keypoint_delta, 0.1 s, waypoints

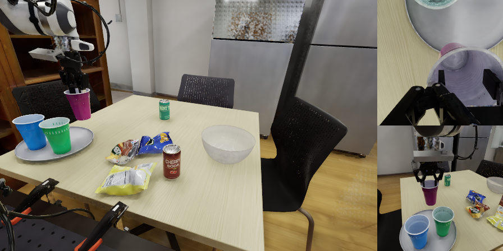R -441 235 736, 1 100 0, -90 1 43, 53. Camera 420, 2 43 90, 100 -4 0

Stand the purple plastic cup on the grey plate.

R454495479495499501503499497
